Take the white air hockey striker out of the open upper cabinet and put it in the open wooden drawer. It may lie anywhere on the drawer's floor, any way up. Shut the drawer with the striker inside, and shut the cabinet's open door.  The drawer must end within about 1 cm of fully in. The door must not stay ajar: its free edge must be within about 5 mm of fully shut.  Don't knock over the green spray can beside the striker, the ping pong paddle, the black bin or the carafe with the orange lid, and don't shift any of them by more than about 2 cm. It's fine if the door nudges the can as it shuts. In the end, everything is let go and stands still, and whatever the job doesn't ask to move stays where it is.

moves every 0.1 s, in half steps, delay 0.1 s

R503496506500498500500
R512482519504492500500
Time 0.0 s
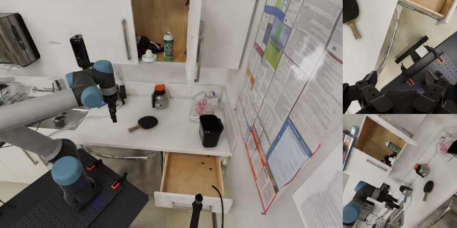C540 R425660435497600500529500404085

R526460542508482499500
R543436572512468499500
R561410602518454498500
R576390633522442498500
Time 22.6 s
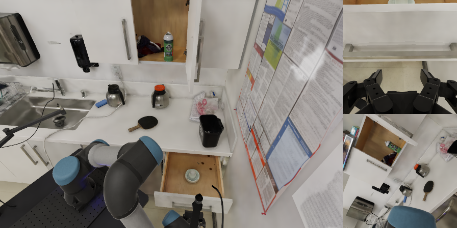C540 R530779356506574567600500490068

hold
hold
R501498512500500500460
R502498524500500500460
R504498536500500500460
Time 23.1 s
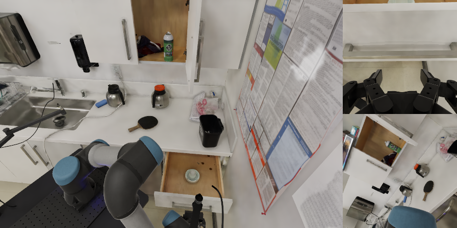C540 R530779356507574567600500490068

R503498546
R503498550500500500460
R503498552500500500460
R503498554500500500470
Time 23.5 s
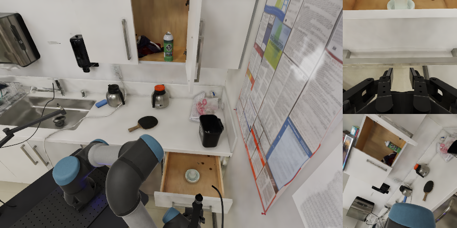C540 R531779361507574567600500490028

R503498554500500500472
R503496554500500500477
R503496554500500500489
R504498556
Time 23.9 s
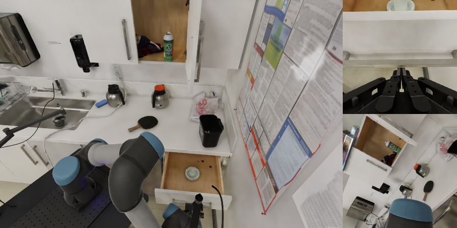C540 R532779366507574567599500490002

R504498556
R504498556
R504498556
R502498556
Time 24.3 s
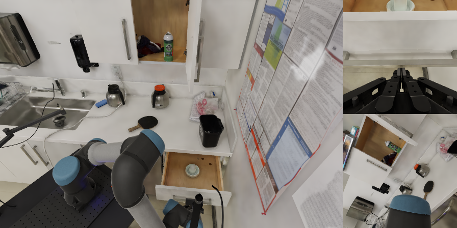C540 R532779372507574567599500490001

R502498556
R502500556
R502500556
R500500556
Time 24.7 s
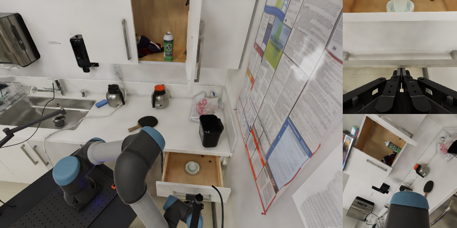C540 R533779378507574567599499490001

R500500556
R500500556
R500500556
R500502558
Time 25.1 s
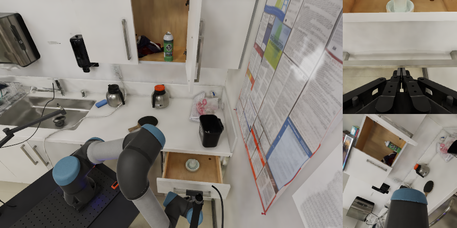C540 R534779384507574566599499490001

R500502558
R500502558
R500502556
R500502556
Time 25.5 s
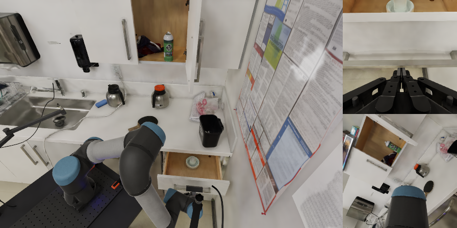C540 R535779390507574567599499490001

R500502556
R500502556
R500502556
R500502556
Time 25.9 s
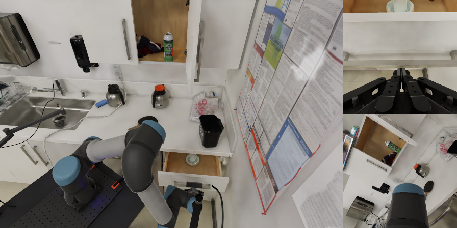C540 R535779396507574567599499490001

R500502556
R502500556
R502500556
R501500554
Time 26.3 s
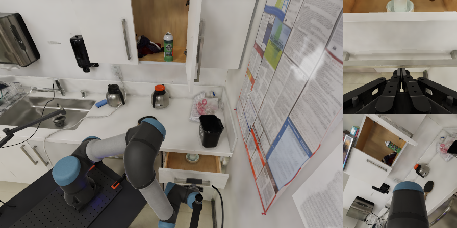C540 R536779402507574567599499490001

R501500554
R501500554
R502502556
R504502556
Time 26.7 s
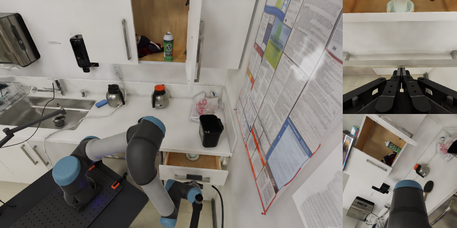C540 R536779407507574567599500490001

R504502556
R504502556
R503500554
R501500554
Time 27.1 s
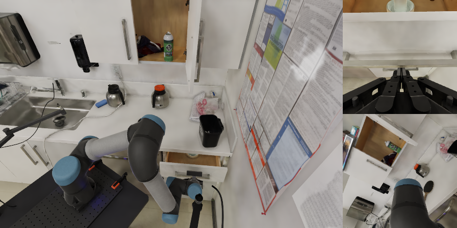C540 R537779414507574567599500490001

R501500554
R501500554
R504500556
R504500556
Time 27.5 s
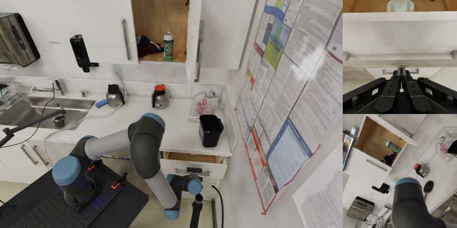C540 R537779419507574567599500490001

R504500556
R504500556
R503500554
R503500554
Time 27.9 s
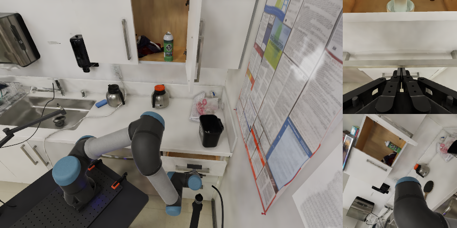C540 R538779426507574567599500490001

R503500554
R503500554
R503500552
R503500550
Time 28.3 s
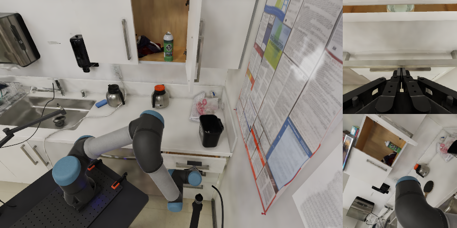C540 R539779431507574567599500490001

R503500546
R502500542
R501500532
R501500530
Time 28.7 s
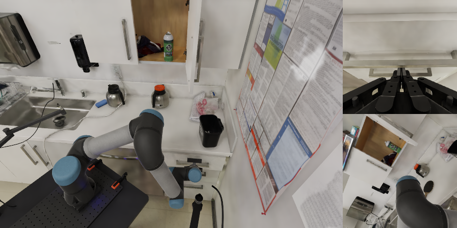C540 R539779437507574567599500490001

R501500528
R501500526
R500500524
R500500520
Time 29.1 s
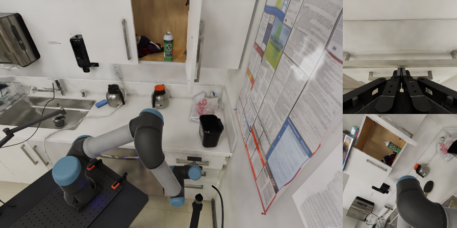C540 R539779439507574567599500490001

R500500518
R499500514
R499500510
R498494498
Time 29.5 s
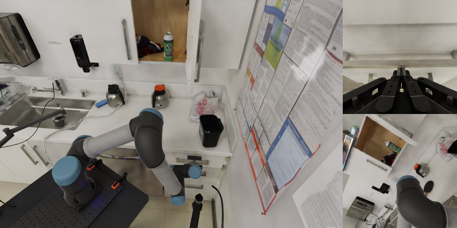C540 R540779441507574567599500490001

R497488486
R495480474
R495478470
R495480474
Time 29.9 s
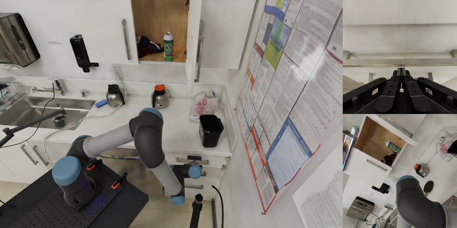C540 R539778440507574567600500490001

R496484482
R497488490
R497492494
R500494496
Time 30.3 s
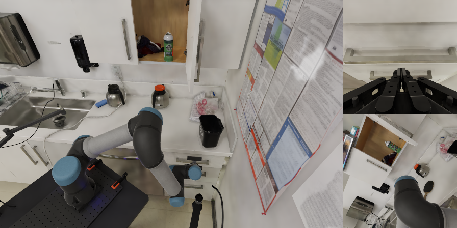C540 R539777438507574567600500490001

R500494498
hold
hold
hold
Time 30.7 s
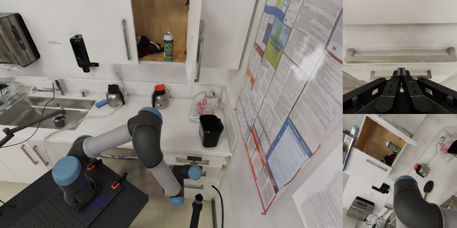C540 R539776438507574567600500490001

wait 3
R498486498502500500499
R491440493510498501499
R478374486520496500499
R460300478530494501499
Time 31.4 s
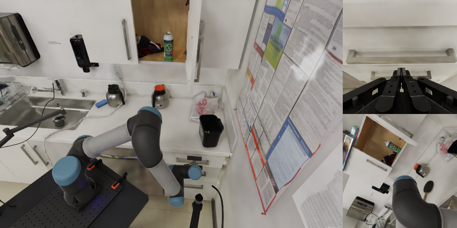C540 R539773437507573568600500490001

R439238472540494500499
R445280477534496499499
R431256475538498498499
R419250476542502496499
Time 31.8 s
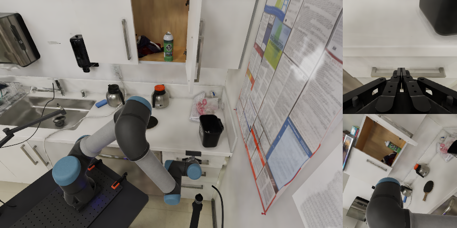C540 R533747435505563577600501493001

R432304481534502497499
R424302484536504494499
R428324485531506493499
R438356488525506493499
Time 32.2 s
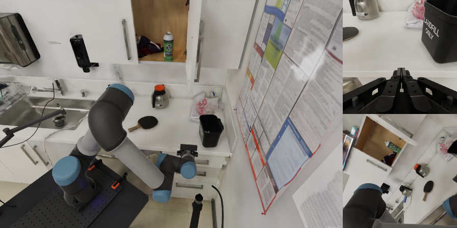C540 R525721432506551586600501492001

R455398492518506496499
R471440495512504497499
R484468498506502499499
R492486499
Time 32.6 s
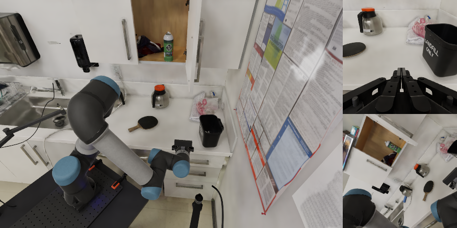C540 R519707431509543590600500490001

R496494498
hold
hold
R508496503502500500499
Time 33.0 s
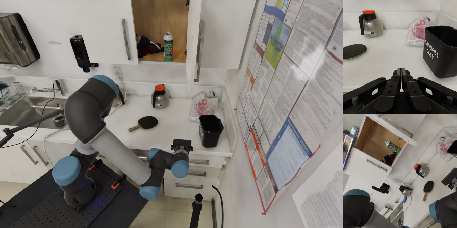C540 R518705431509542590599500490001

R530480517508502499499
R564454536516502498499
R601422560528502497499
R634388589540500496499
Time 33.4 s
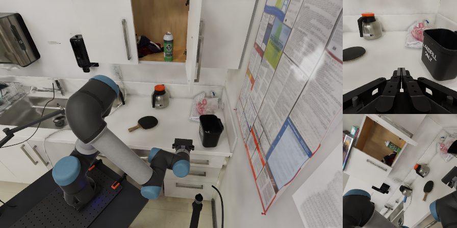C540 R521703432510539591599500489001

R654354615552498497499
R663324642562492500499
R624358616550492501499
R614340631557484502499
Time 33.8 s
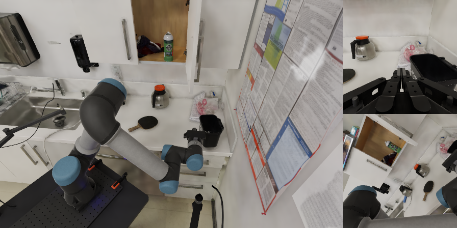C540 R538687444510521597599501489001

R597324643563474506499
R583300663571464509499
R557338631557468508499
R532332635561458510499
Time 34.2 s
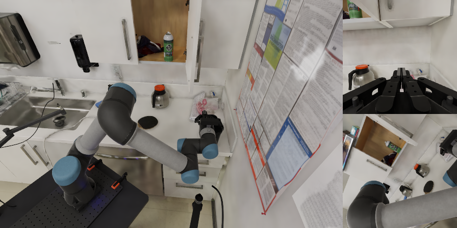C540 R552663463500491600600505500001

R505334632562448512499
R481328635563438512499
R459332627564428514499
R437348613560424512499
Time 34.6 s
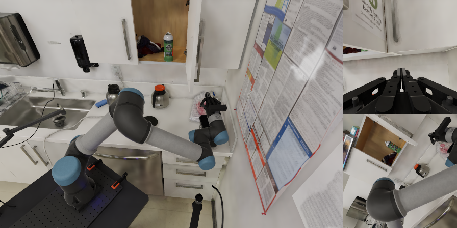C540 R554645476484469594598506519001

R425372592551424511499
R421400572543428510499
R429426551533438507499
R443452536522452504499
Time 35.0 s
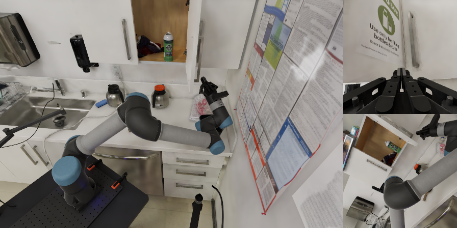C540 R546627488460448576587503548001

R462474522514468503499
R477490514508482501499
R487500509504490500499
R493504507
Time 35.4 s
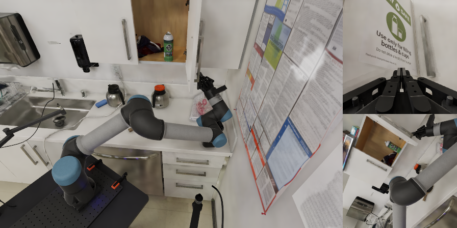C540 R541622491450442564579500561001

R496506504
R496506504
R498506504
R498506504
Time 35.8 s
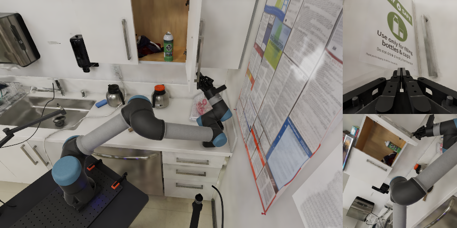C540 R540622491449442563578499563001

R500504502
hold
hold
hold
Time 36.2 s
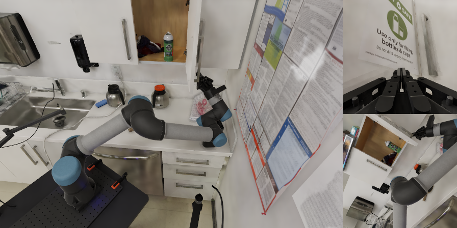C540 R540623492448442563578499563001

R488498499500502500499
R478498498498504502499
R466498497
R456494498500506500499
R452494499500506500499
R448492499500508500499
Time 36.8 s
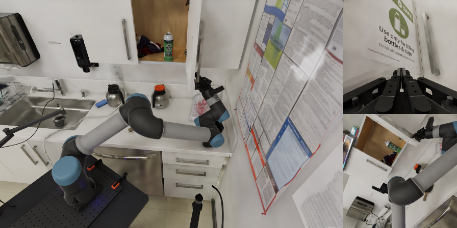C540 R536623492450442564579500562001

R447492497500508500499
R456492498
R456492498500506500499
R454492501500508498499
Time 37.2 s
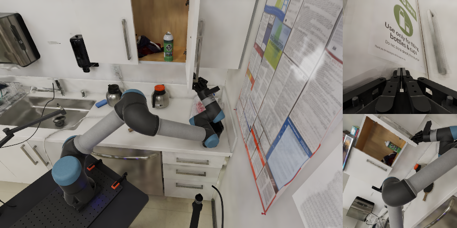C540 R531623491452442566581501559001

R452492503500510498499
R448492503500512498499
R446494503500512500499
R446494503500512500499
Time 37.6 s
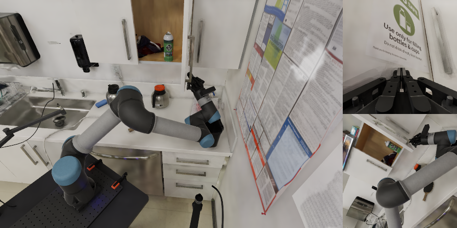C540 R526623492454442567583501556001

R446494503500512500499
R456494504500510500499
R456494506500510500499
R457494510500510500499
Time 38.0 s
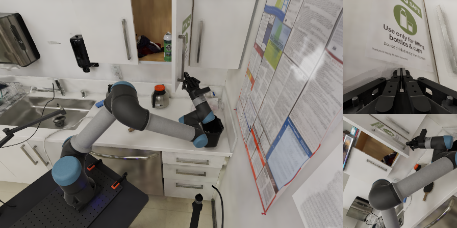C540 R521623492458442570585501552001

R455494513500510498499
R451494515500512498499
R449494515500512498499
R449494515500512500499
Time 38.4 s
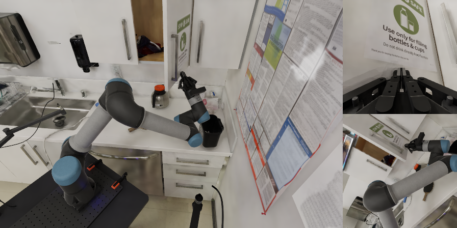C540 R516623494461442571587500549001

R449494515500512500499
R457494512500510500499
R459494516500510500499
R460494518500510500499
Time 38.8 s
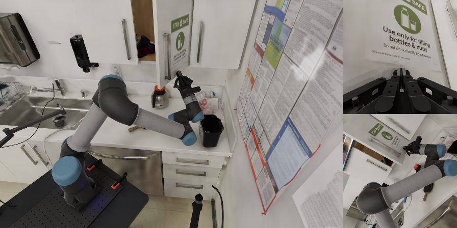C540 R511623495464442573590500544001

R458494522500512500499
R456494525500512500499
R454496527500512500499
R454496527500512500499
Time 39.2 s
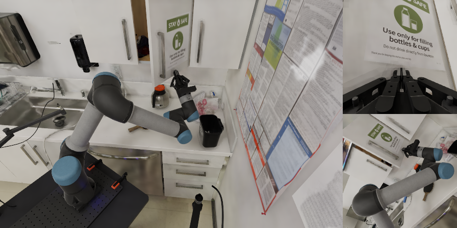C540 R506623498467442575592501540001

R454496527500512500499
R462496522500510498499
R464496524500510498499
R467496527500510498499
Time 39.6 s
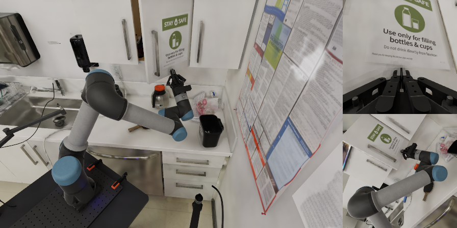C540 R501623502471442576594500535001

R465496532500510500499
R463496534500512500499
R463496536500512500499
R463496536500512500499
